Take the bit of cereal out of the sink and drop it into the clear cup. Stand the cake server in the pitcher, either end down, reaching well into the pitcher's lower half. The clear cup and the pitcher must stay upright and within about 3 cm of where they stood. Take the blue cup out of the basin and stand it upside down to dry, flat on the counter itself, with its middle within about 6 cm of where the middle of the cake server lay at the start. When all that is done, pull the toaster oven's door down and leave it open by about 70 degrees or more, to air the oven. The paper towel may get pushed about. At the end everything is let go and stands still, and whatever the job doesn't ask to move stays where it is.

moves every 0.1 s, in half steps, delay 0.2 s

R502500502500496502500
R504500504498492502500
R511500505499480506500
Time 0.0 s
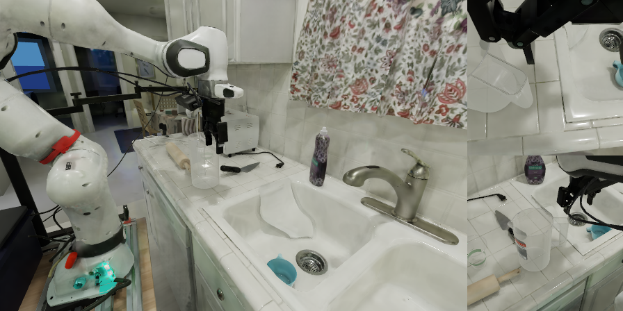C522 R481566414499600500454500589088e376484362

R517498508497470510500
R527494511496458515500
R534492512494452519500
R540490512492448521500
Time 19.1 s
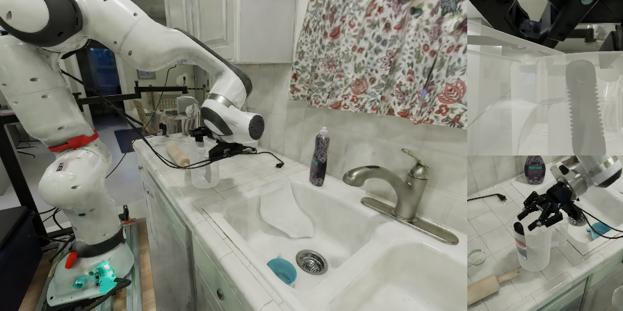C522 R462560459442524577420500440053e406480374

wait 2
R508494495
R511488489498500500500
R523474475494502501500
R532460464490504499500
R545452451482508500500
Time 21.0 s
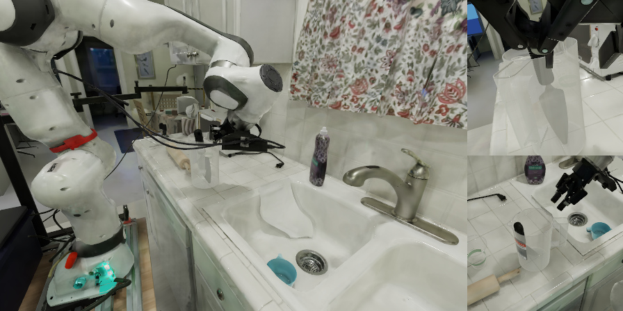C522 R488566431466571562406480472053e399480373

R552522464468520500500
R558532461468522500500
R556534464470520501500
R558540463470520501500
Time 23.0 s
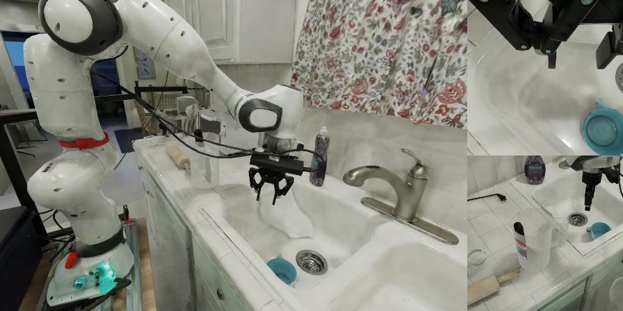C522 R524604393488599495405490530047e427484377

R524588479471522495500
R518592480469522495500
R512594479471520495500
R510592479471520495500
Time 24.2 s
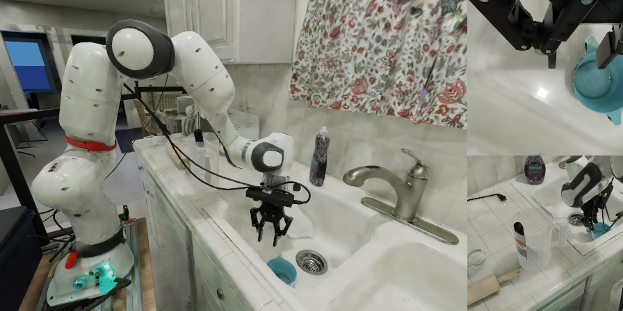C522 R524635383487593466412505547047e447494382

R515522494489508495500
R515522494489508495500
R513522494489508495500
R514520496491508495500
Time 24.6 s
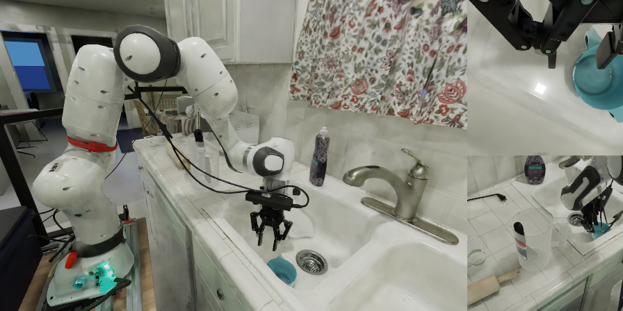C522 R524638382486592463413506548047e449496383

R514514496491508495500
R516510498493506495500
R516506498493506495500
R516504498495506494500
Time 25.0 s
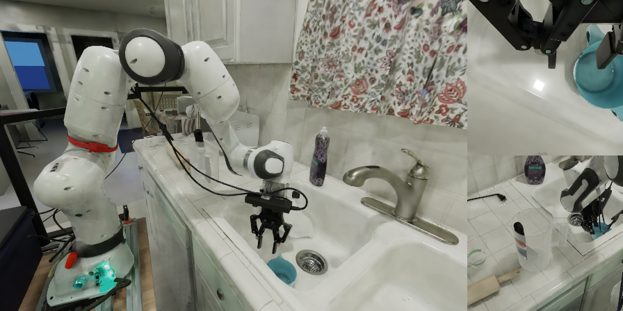C522 R524640381486591462413507549047e450497384

R514504498495506494500
R514504500495504494500
R512504501496504496500
R508504501
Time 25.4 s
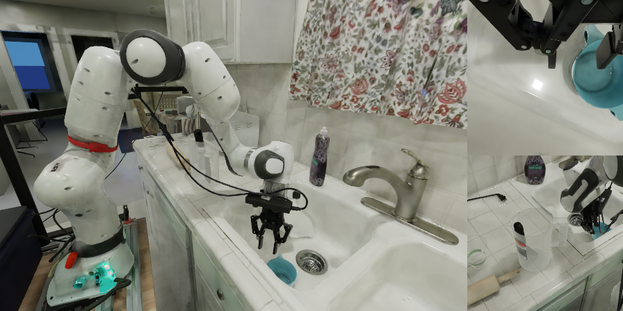C522 R525640381487591461414509550047e451498384

R504502500
hold
hold
hold
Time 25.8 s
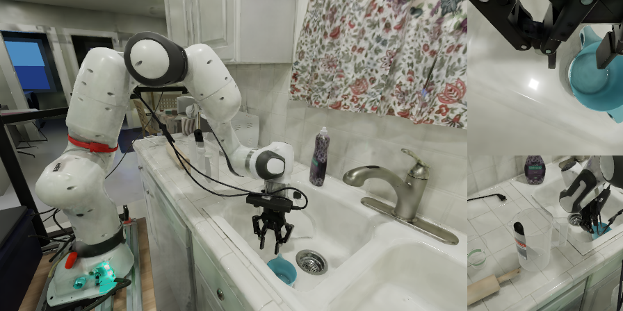C522 R526641381487591460415510551047e451498385

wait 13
R498510496
R497522490
R496544480
R493566471502502500500
R494576468
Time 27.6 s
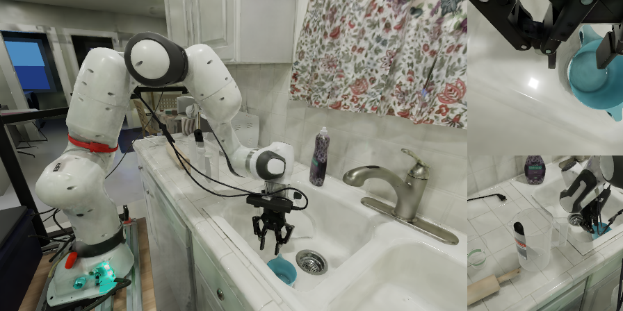C522 R526641380487590459415510551047e452499385

R497576472
R498564480
R500550486
R503534494502502496460
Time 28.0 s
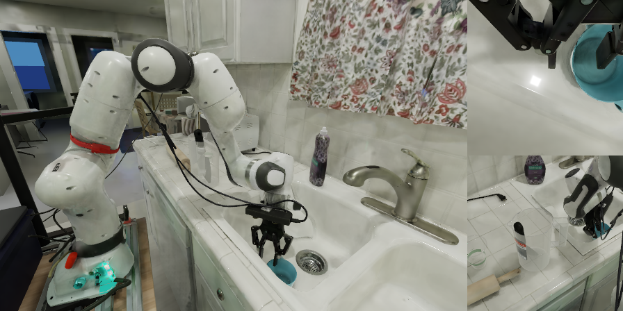C522 R524650376485590460415509551047e456502385

R504524498502502496460
R506518499501502494460
R508516499501502494465
R506516499502502496475
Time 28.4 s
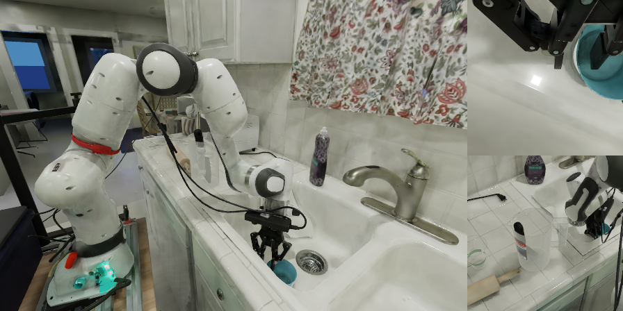C522 R524652375485590459415509551026e457504385

R502514498502502498484
R500510500502500498494
R498510500502500500495
R498510500502500500495
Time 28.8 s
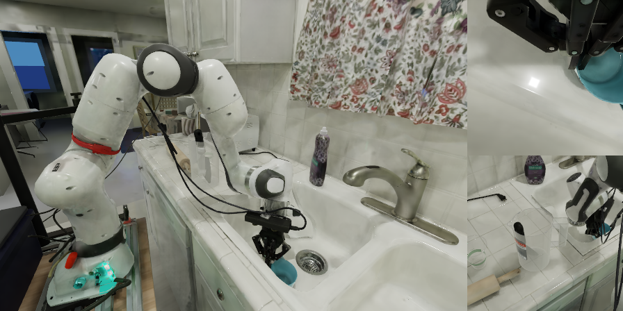C522 R525653375486591460415510552005e458504385

R498510500502500500495
R498510500
R498510500
R498510500
R498510500
R496494500
R496478502
R497446506500510500495
R497416510500518500495
R496396519500534500495
R497384527500546502496
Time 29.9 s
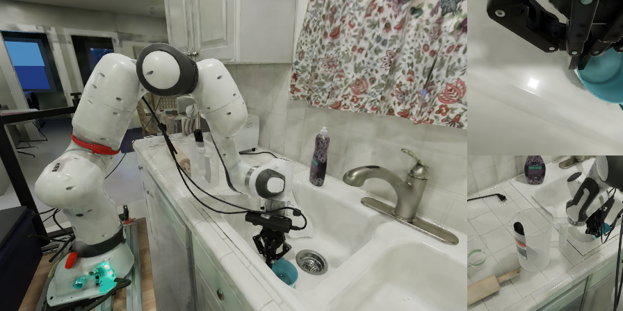C522 R526651375486591460417511554005e456502385

R496384539502554502496
R497390545502556504496
R494394555502558504496
R493394561502558504496
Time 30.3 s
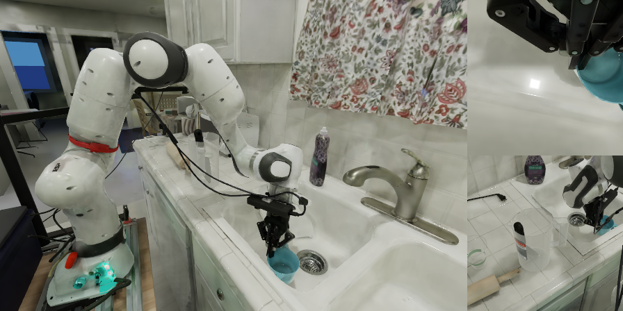C522 R526636377479591465432512573005e452498384

R491392567502558504496
R490390572503558506496
R488386574503558506496
R488386576503558506496
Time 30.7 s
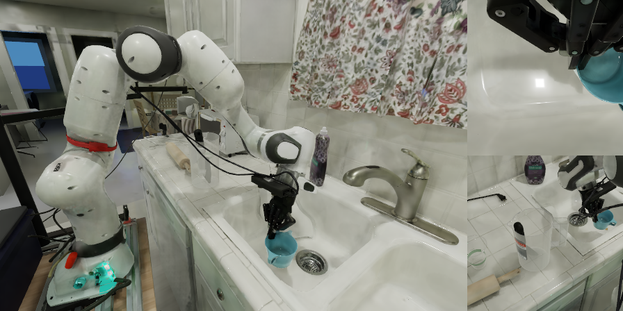C522 R526624384470591472456513589005e448496384

R488386574505558506496
R488386574505556506496
R488386574505556506496
R488386576504556504496
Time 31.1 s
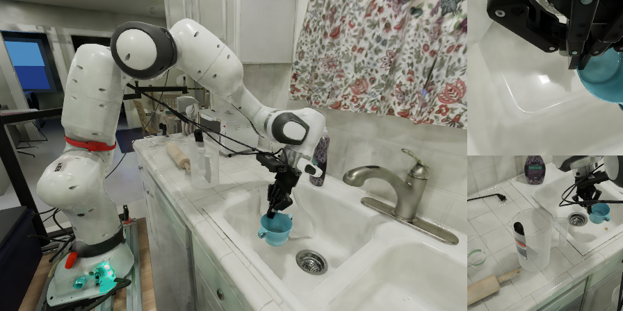C522 R526610393463591482484513598005e446494384

R486400588504556504496
R483414599505556506496
R483438578505540506496
R481456585505536508496
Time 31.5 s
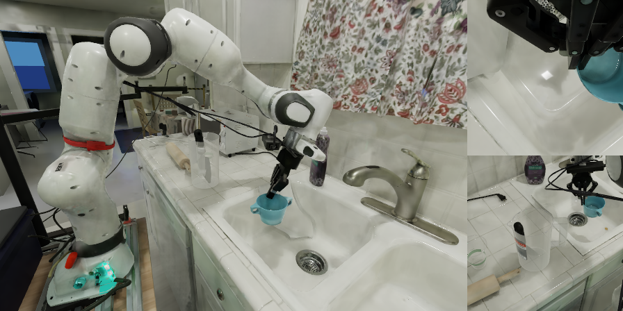C522 R527598403461592494513512598005e444493384

R480468593507538507496
R480472589507536507496
R481472597507536505496
R486474604506538503496
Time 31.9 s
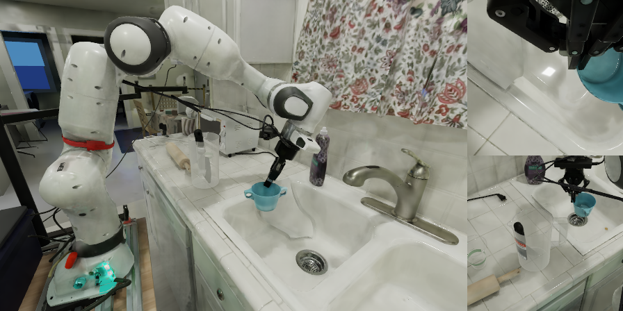C522 R525596414460592502532512594005e443493386

R489476598506536503496
R488476604506538503496
R486478608506540503496
R487478598506536503496
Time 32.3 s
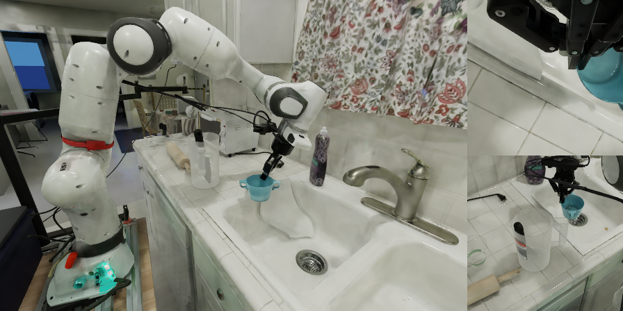C522 R524595426461592509549512586005e442493388

R483480602506536503496
R482482607506538503496
R481484599506536503496
R477484603506536503496
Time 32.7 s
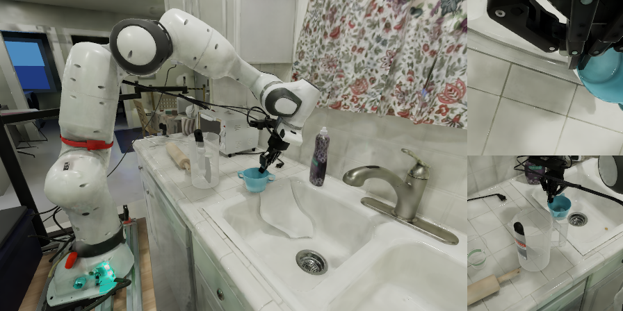C522 R524594438465592517565511575005e442493390

R476482607506540503496
R477482597506536503496
R475480599507536505496
R473480604509538505496
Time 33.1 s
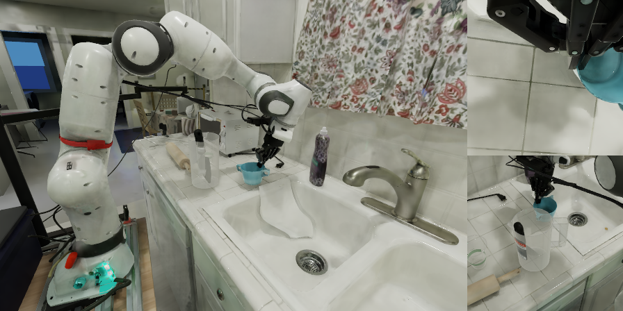C522 R524595452469592523579511561005e440493392

R474478593508536503496
R475488597506536503496
R473494598506536503496
R473494585507530505496
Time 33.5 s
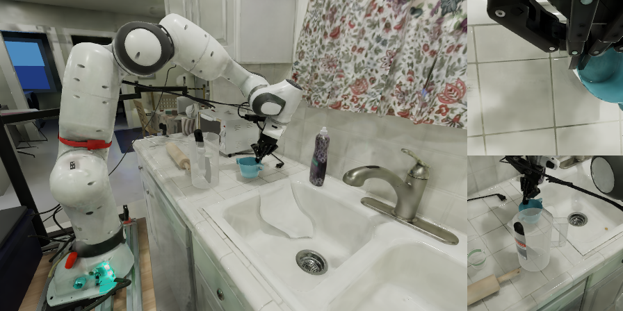C522 R524595464475592529589510545005e439493395

R472504576507524505496
R477510565509520505496
R480514559509516505496
R481510550507512505496
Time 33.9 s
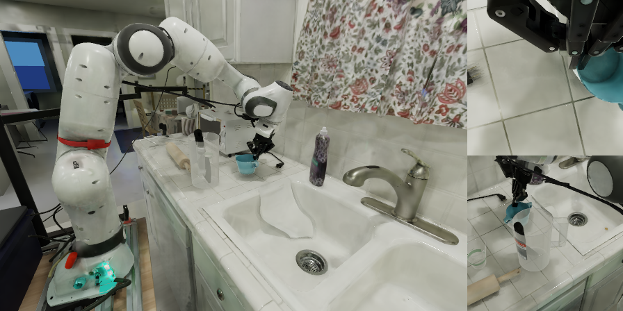C522 R522598474480592532594509532005e438493397

R483510542507510505496
R484506536507506505496e506502499
R483504530507506505496e506502495
R483506526507504505496
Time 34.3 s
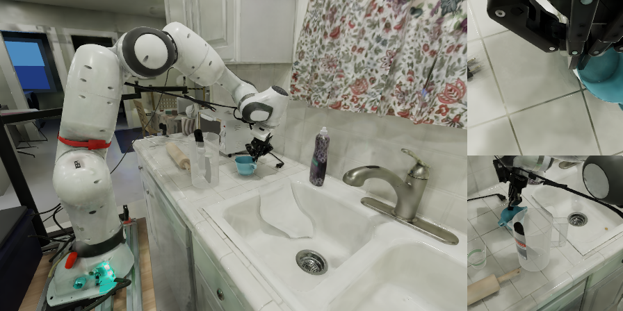C522 R522602478482592534596509527005e439494399

R484510518507502505496
R483514514505500506496
R483514510504500504540
R483514506504500504540
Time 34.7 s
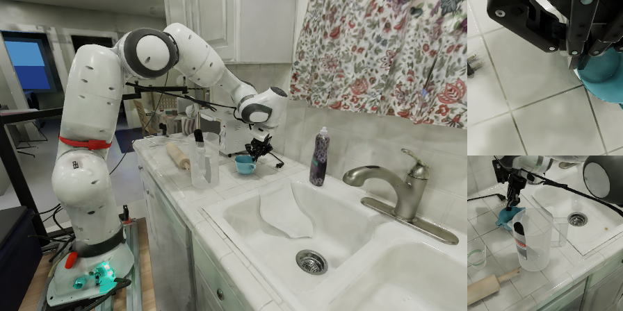C522 R522602479482592535596509525005e440494399

R483512508504500504537
R483502510507498505528
R483490514507498505520
R486484516506496503511
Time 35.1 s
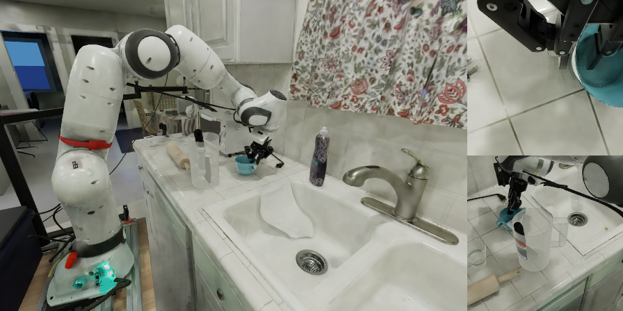C522 R522606478482592534597510523034e440495399

R484484518508496503500
R484484518508496503500
R487484513506498503500
R491486507504498502500
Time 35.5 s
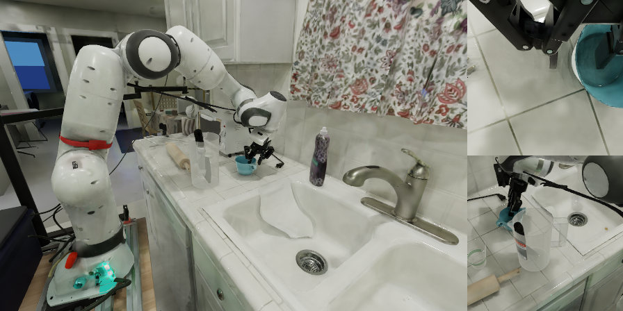C522 R521606479482592535597510523045e440495399

R494488503
R494490501
R494494499
R494498497
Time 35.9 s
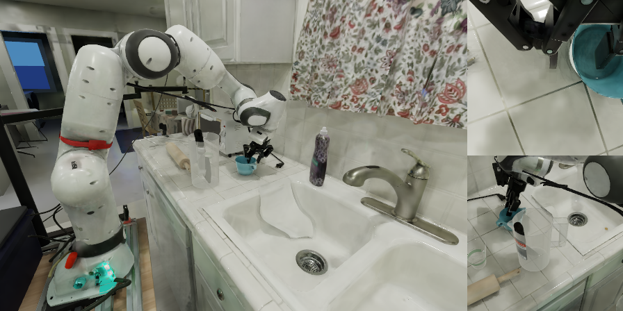C522 R521604480482591537597510524045e440495398

R496500496
R496502496
R498502498
hold
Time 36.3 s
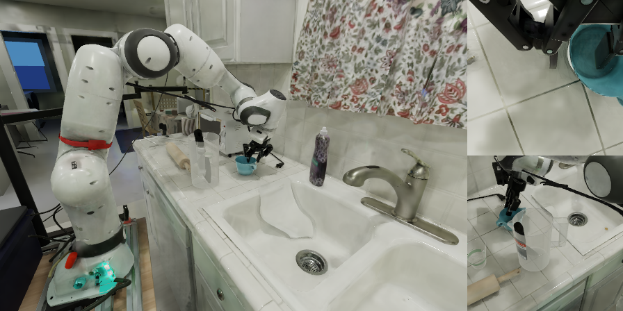C522 R520604480481591537596510525045e440494398

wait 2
R502492500502498502500
R504482500
R508462499506496501500
R514444500510496503500
R517442490519492506500
R520450480525488507500
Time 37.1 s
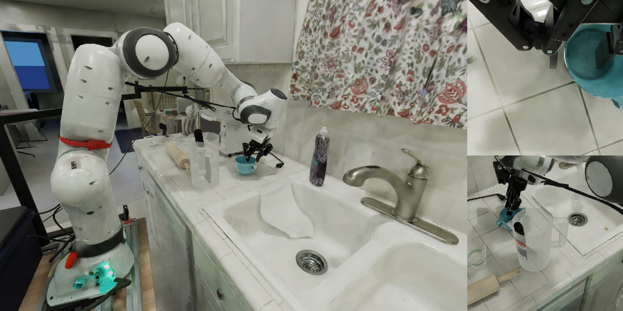C522 R520600479479590538596511526045e439493397

R520468462533484510500
R521484451538480512500
R518492448542480513500
R518500448542478513500
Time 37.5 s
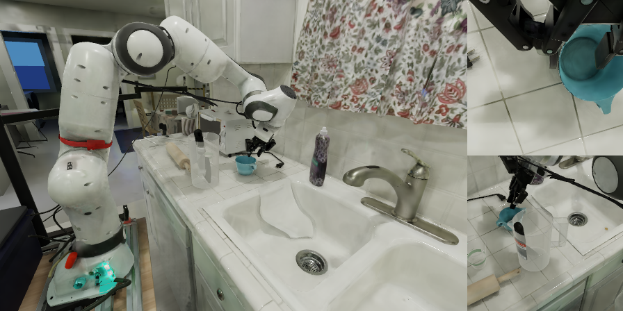C522 R521593474471582550593511535045e440493392

R519508454542478513500
R519512458542478513500
R523524471544478513500
R524536479544478513500
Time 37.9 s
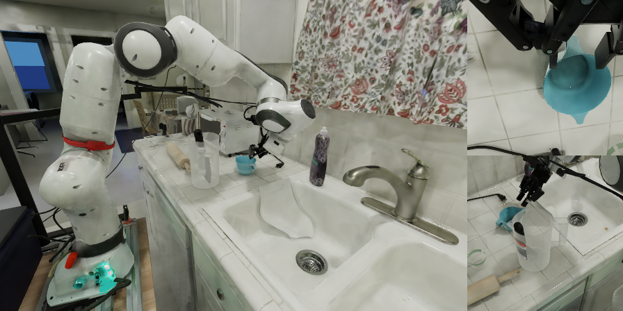C522 R521592463460567563588508547045e446495387

R521548494540480514500
R519554504534482512500
R519546512523486509500
R514538521513490507500
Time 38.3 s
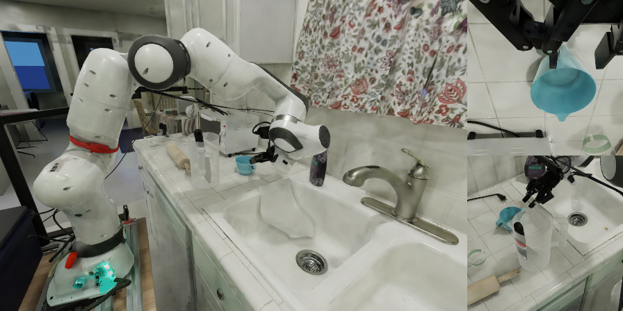C522 R520595459449549571582502557045e454501385

R513528523506494503500
R509522523
R506520519502498502500
R508520515
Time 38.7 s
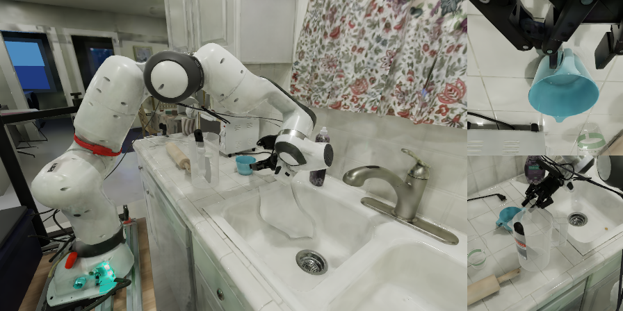C522 R520599461446543572580500560045e460506384

R508524515
R506526515
R506526515
R507524511
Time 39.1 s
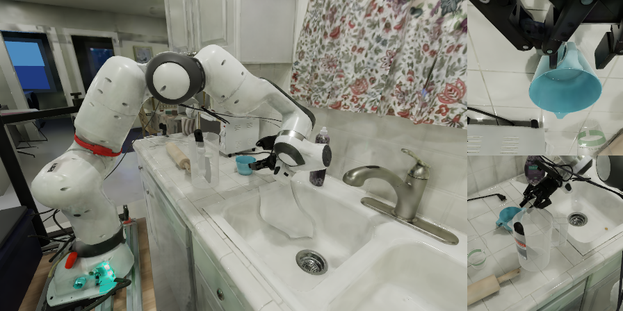C522 R519599463445542572579499561045e460507385

R509524509
R511524507
R511524507
R511524507
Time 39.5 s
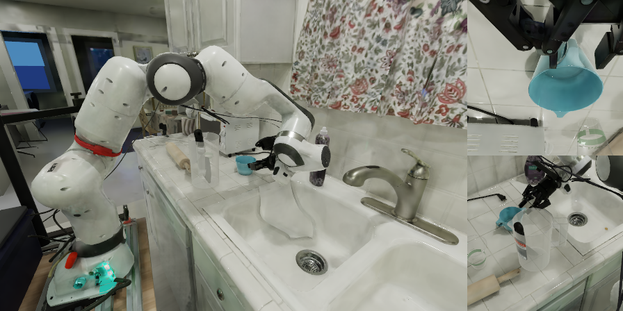C522 R519600464444541572579499561045e461507385

R511522507
R511516507
R509508505
R508502501
R506498499
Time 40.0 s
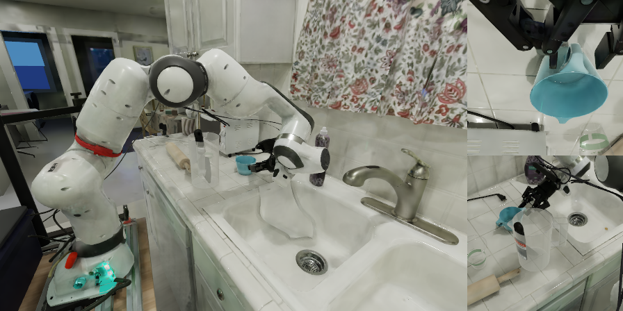C522 R519603465445542572579499561045e462508385

R502498498
R500498496
R498500496
R498500496
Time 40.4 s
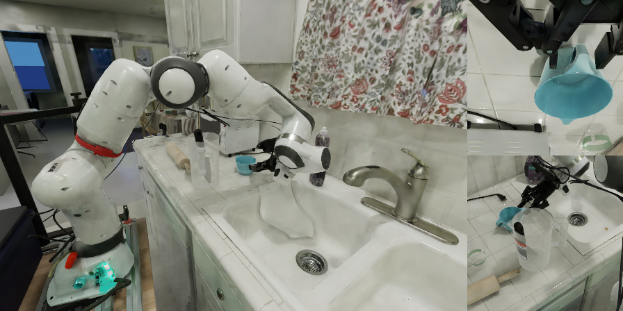C522 R520602465445542572579499561045e462509386

R498500496
R496500496
R496500498
R496500498
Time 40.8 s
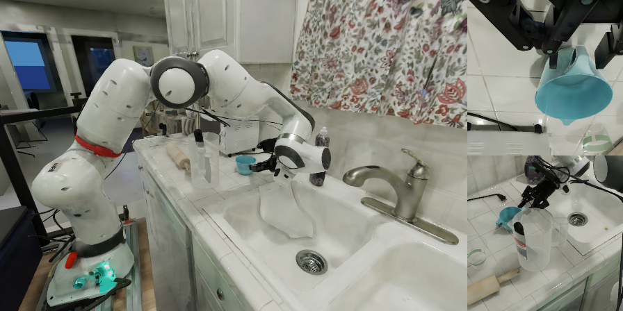C522 R520603465445542572580500560045e462509386

R496498498
R496498496
R498498496
R498498496
R498498496
R496498498
R496498498
R496498498500498500460
R496498498500498500460
R496498498500498500460
R498498498500498500468
R498498500500500500477
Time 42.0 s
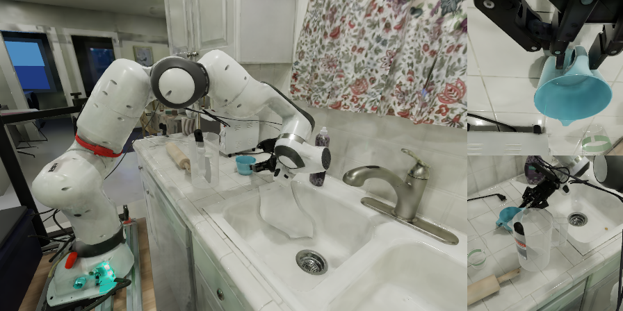C522 R520603465445542572579500561023e462509386

R500498500500500500487
R500498500500500500490
R500498500500500500490
R500500500500500500490
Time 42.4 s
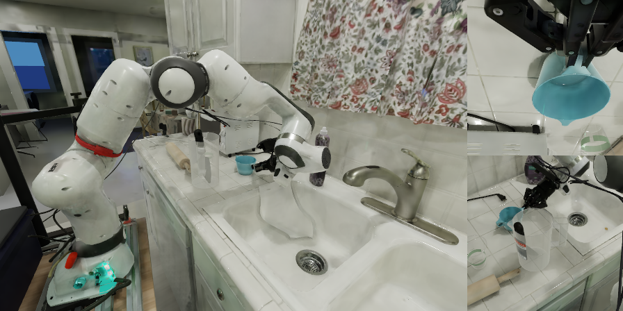C522 R520602465444542572579500561010e462508386

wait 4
R500486500502500502490
R500470502504500504490
R498456502513500511490
R498446504520502516490
R501444508529504521490
R503448512533506522490
R508460513530506521490
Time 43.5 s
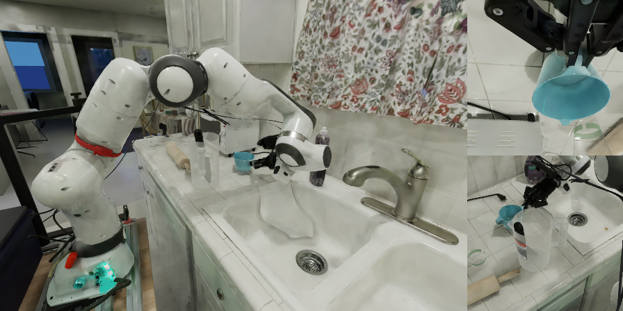C522 R517596464441535572578501563010e462508385

R510472515528504519490
R514482517539498492490
R518490516550492464490
R520492514573484429490
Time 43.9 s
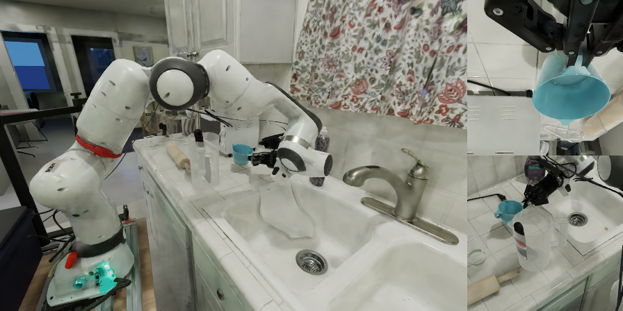C522 R515591464439523576578500563010e463509383

R519494512588480406490
R519496508598476390490
R519500506598476386490
R519504504575482413490
